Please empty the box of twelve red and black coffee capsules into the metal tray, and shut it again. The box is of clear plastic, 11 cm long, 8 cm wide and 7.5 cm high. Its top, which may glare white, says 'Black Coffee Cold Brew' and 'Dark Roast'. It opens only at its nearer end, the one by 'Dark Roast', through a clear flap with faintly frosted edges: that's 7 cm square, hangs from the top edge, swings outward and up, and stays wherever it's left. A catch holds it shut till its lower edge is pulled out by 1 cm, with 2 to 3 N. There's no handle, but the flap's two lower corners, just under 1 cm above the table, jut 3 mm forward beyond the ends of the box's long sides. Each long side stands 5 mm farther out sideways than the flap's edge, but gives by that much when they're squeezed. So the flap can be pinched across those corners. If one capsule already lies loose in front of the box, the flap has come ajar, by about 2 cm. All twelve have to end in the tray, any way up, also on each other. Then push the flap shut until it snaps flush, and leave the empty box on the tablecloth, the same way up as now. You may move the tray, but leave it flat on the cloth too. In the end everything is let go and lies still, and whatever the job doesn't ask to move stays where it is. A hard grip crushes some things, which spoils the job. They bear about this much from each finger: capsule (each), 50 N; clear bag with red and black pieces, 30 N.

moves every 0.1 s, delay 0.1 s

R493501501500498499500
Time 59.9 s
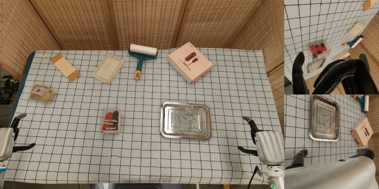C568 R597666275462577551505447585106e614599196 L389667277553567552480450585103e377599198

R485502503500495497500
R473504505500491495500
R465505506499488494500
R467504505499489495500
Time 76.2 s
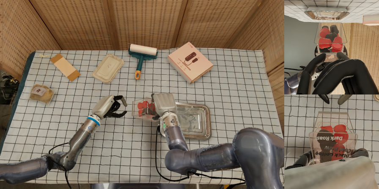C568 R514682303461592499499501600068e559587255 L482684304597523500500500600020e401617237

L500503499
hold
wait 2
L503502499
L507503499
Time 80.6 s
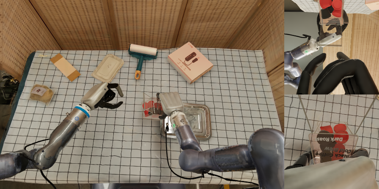C568 R524682304462592497489498599068e570586252 L480654305597525498502500600020e394591239

R537503504501490497490
R538503504501490496490 L499498500500499503500
R539504503500490496490 L498496500500499505500
R539504504500490496490 L499495500500499504500
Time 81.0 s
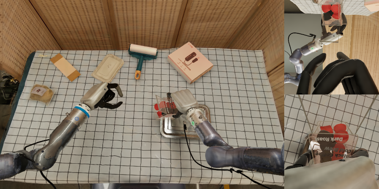C568 R538683306466594493474498597068e583584246 L480653305596528499501500600020e395588240

R539505503501489494490 L497494500501497508500
R538506503502489493490 L497491499501496512500
R531505502502492494490 L498490500501497510500
R530508502504492490490 L498493500501498507500
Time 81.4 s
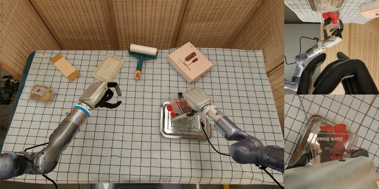C568 R552685307474596491461498592068e591585240 L479650305591540503497499600020e400581243

R530509503506491488490 L497495500500498507500
R532511502506491487490 L499496500500498504500
R528511501505493488490
R521508501504494491490
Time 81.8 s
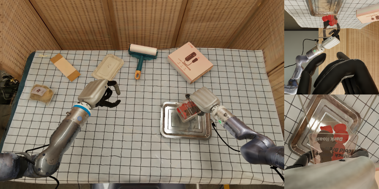C568 R563688309492600497450498586068e594587239 L478648305589545505495498600020e403576244

R517506501504495493490 L500502499
R515505501503496494490 L500502499
R513505500502498495490
R511504501502498496490
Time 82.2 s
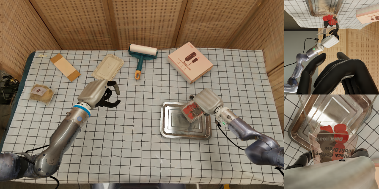C568 R568690309500600501445499583068e594589238 L478648305589546505495498600020e403576244

R509504500502498497490
R508503500501498497490
R507503500501499497490
R508502501501499497490
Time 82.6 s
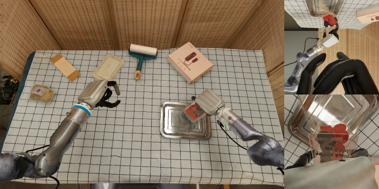C568 R571691309504600503442500582068e594590238 L478648305589546505495498600020e403576244

R508503500501499498490
R506502500
R502502499
hold
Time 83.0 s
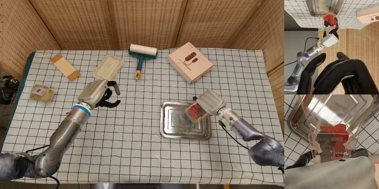C568 R573692310507600505441500581068e595591238 L478648305589546505495498600020e403576244

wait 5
R500500499501500498490
R499500498503500496490
R495499497505501493490
R494498496507501489490
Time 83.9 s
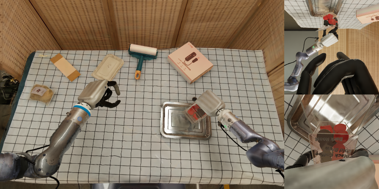C568 R573692309515598510440501580068e595591238 L478648305589546505495498600020e403576244

R491498494508501489490
R491499494509501489490
R489499494509501489490
R490499494509501488490
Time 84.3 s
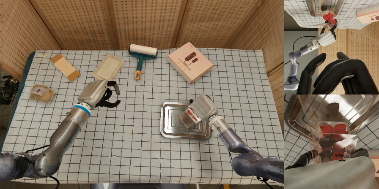C568 R570691307532592523440501580068e594595238 L478648305589546505495498600020e403576244

R490499494508501488514
R490500493508501488505
R490500493509501487505
R490502492509501487500
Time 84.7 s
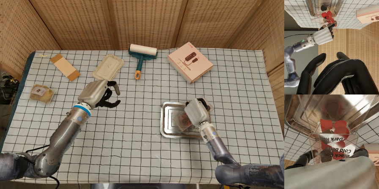C568 R566690305550580534441502581068e589603241 L478648305589546505495498600020e403576244

R489502492508500487500
R489502492508500487500
R491501493508500488500
R492502494507500490500
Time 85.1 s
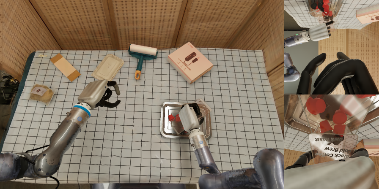C568 R563690303561567542442502581068e583614242 L478648305589546505495498600020e403576244

R495501495506500491500
R496501495505500492500
R497501496505500491505
R497501497505500491505
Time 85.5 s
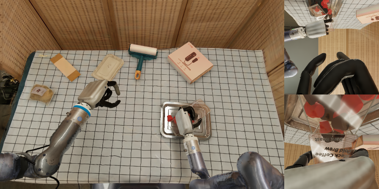C568 R560691301569555548442502581069e577622240 L478648305589546505495498600020e403576244

R498501497505501491500
R499500498505501491500
R501499499505500492500
R504497500505500492500
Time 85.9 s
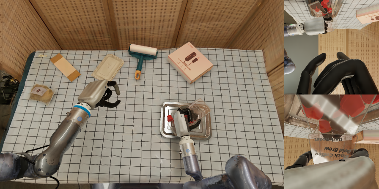C568 R560690301575541552443502582070e573628238 L478648305589546505495498600020e403576244

R507492503504500492505
R508488504503500492505
R509479506501500496500
R508474506499500500500
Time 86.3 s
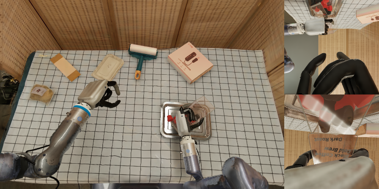C568 R562686302578533553442503582072e574626239 L478648305589546505495498600020e403576244

R509469507496501506490
R509470507493501510490
R502477508492503513484
R494486507492505514487
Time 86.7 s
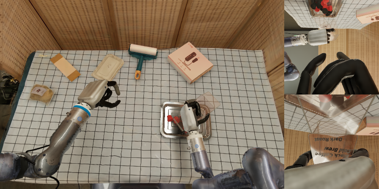C568 R565675305573549548444501583068e579614244 L478648305589546505495498600020e403576244

R484495505492506515478
R481501504492507515478
R479504503492507514466
R479504502492507514466
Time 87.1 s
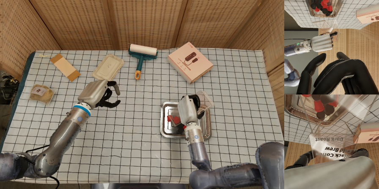C568 R558675307564569535453499588068e580606246 L478648305589546505495498600020e403576244

R478504502492508515460
R478504503492508515460
R477504503492507515460
R477503503492507515490
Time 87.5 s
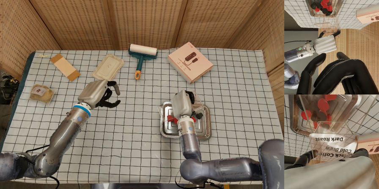C568 R549677308549585519464499593068e578604248 L478648305589546505495498600020e403576244

R472503501493507516490
R466504499495506516490
R462505497496505516490
R462505495496504515490
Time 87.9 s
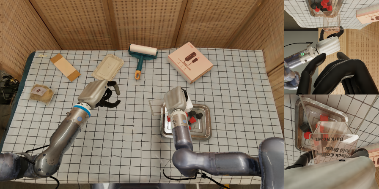C568 R536678308528596509475498597068e575605249 L478648305589546505495498600020e403576244

R475503496497503510490
R474504496497503510490
R468504497497504513490
R472503496498502510490
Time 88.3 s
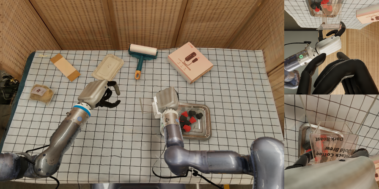C568 R527680307512599505481498598068e572608249 L478648305589546505495498600020e403576244

R473504496498503510490
R470504496498504512490
R472503496498502510490
R477503497498502508490
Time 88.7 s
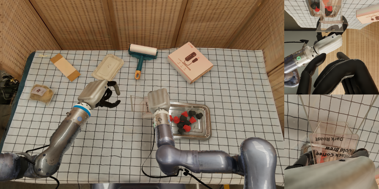C568 R515681306495600502487498599068e567612249 L478648305589546505495498600020e403576244

R480502498498502507490
R482502496499501506490
R486502497499500505490
R489501498499500503490
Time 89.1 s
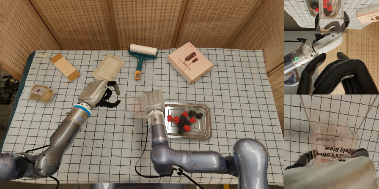C568 R507682305484599500491498600068e564615249 L478648305589546505495498600020e403576244

R492500499499500502490
R492501498499500502490
R492501498499500503490
R491501497499500503490
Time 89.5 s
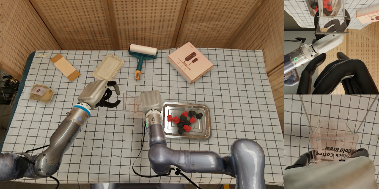C568 R504682305479598500493499600068e563616249 L478648305589546505495498600020e403576244

R491501498500500502490
R494501499
R497499499
hold
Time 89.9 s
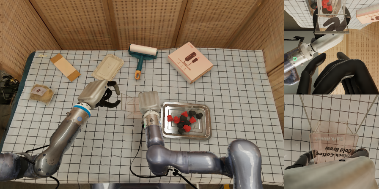C568 R502683305477597500494499600068e562617249 L478648305589546505495498600020e403576244

hold
hold
hold
hold
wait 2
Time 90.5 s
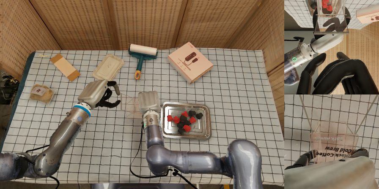C568 R502683304477597500493499600068e562617249 L478648305589546505495498600020e403577245

hold
L506506501
L511513501
L513523500
L512529501
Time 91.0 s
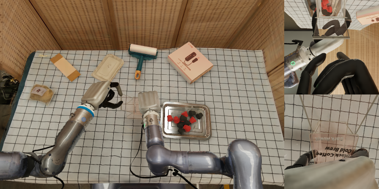C568 R502683304478597500493499600068e562617249 L481652305589546505495498600020e404581246

L502529500
L491526499
L484526500
L483528499
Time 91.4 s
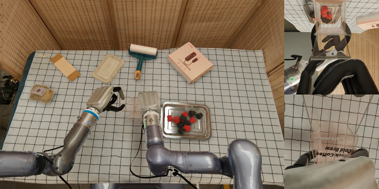C568 R502683304478597500493499600068e562617249 L480663305589545505495498600020e405591248

L489530499
L495532499
L504530498
L508529499
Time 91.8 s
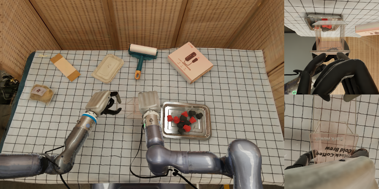C568 R502683304478597500493499600068e562617249 L477677305589546506495498600020e404601246

L512521500
L511516499
L511510500
L511507500
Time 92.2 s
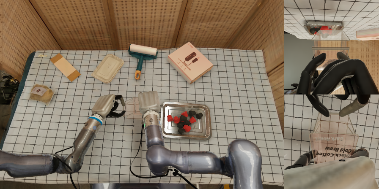C568 R502683304478598500493499600068e562617249 L480684305589546506495498600020e408609246

L509504500
L506503500
L496498500
L490494500
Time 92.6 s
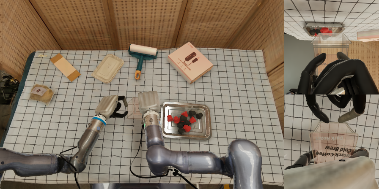C568 R502683304478597500493499600068e562617249 L482685305589546505495498600020e409610246

L486494501
L489496500
L494498499
L495498500
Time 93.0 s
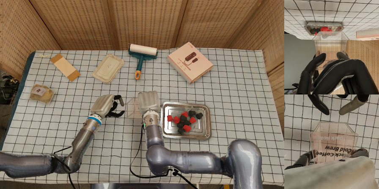C568 R502683304478597500493499600068e562617249 L478683305589546505495498600020e406608245

L494497500
L492496500
L492497500
L493498500
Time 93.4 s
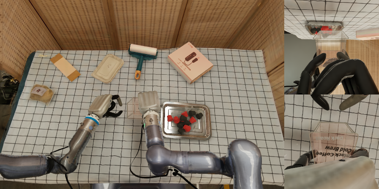C568 R502683304478597500493499600068e562617249 L476682305589545505495498600020e404606245

L496499500
hold
hold
hold
R500503500500499498490 L492497497501500500511
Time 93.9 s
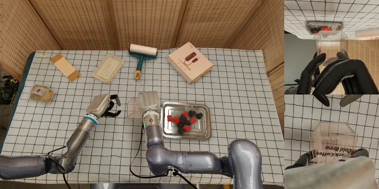C568 R502683304478597500493499600068e561617249 L475682305589546505495498600020e402605244

R501506500500497496490 L484495495501500500511
R502509499501495492490 L473493493500500500536
R502511499502494490490 L468491491500500500533
R502512499502494490490 L466491490500500501517
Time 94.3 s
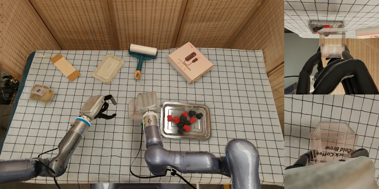C568 R503686304487599500487498599068e560617249 L466679302589545505495498600052e397601239

R502512499501494490490 L467490489500500501536
R502511499501494491490 L466490489500500501535
R501510499501494492490 L468492490500500501518
R502508500501496493490 L478495493
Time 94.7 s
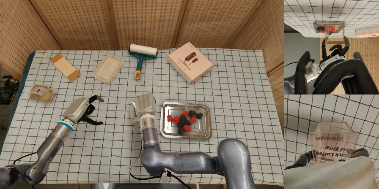C568 R503689304498600501480498598068e557617249 L454675298589545505495498600085e390595233

R502510500502495491490 L483495494500501501514
R502513499502493489490 L485495494500501500514
R501511498501495492490 L487497497500500501508
R500510500501497495490 L494500499
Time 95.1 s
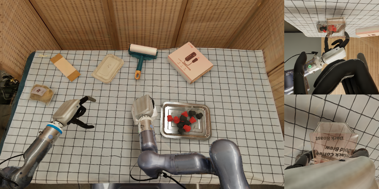C568 R504694303512599504472500596068e553618249 L447673295589545505496498600097e386590228

R501510501501498496490
R501509499500498497490
R501507500
R501507501
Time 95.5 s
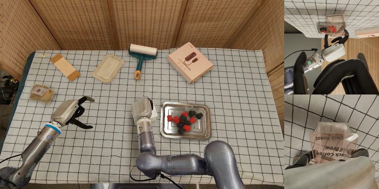C568 R504697304515599505469500595068e551620249 L447673295589546505496498600097e386590228

R501508500e495498501
R501507499e495497502
R501505500
R501505501
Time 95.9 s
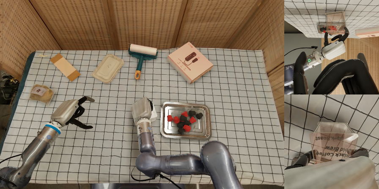C568 R504700304515599505470500595068e550620249 L447673295589546505496498600097e386590228

R501504500
hold
R501501500500500500540
R501501500500500500540
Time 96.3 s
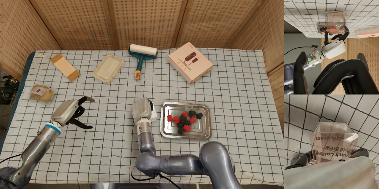C568 R504700304515599505469500595070e550620248 L447673295589546505496498600097e386590228

R501501500500500500530
R501501500500500500507
R500500500
hold
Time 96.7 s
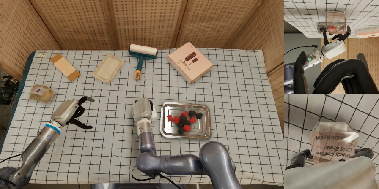C568 R504700304515599505469500595097e550619249 L447673295589546505496498600097e386590228

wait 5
R500495500
R500490500
R501478501
R501470501
R502462503
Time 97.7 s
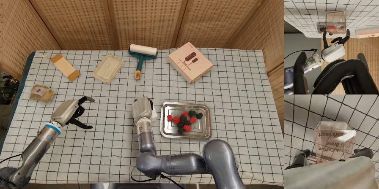C568 R504695303516599505469500595097e551616250 L447673295589546505496498600097e386590228

R504459503
R507455506
R509453507
R507463506
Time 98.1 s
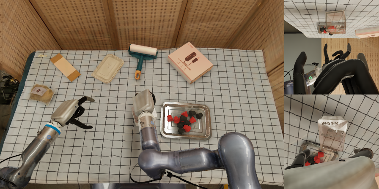C568 R506675305516599505469500595097e555605253 L447673295589546505496498600097e386590228

R504475504
R502490500
R501497500
hold
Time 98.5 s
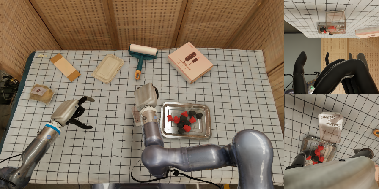C568 R507669306515599506469499595097e558600254 L447673295589546505496498600097e386590228

hold
hold
hold
hold
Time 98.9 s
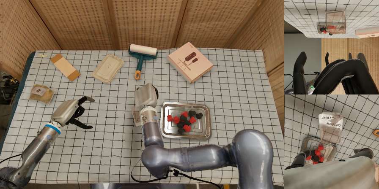C568 R507669306515599505469500595097e558600254 L447673295589546505496498600097e386590228

hold
hold
hold
hold
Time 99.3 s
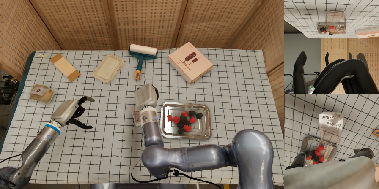C568 R508669306515599505469500595097e558600254 L447673295589546505496498600097e386590228

hold
hold
hold
hold
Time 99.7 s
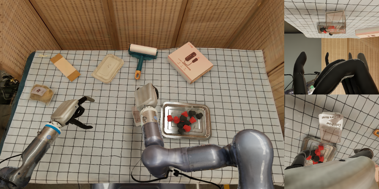C568 R508669306515599505469500595097e558600254 L447673295589546505496498600097e386590228

done
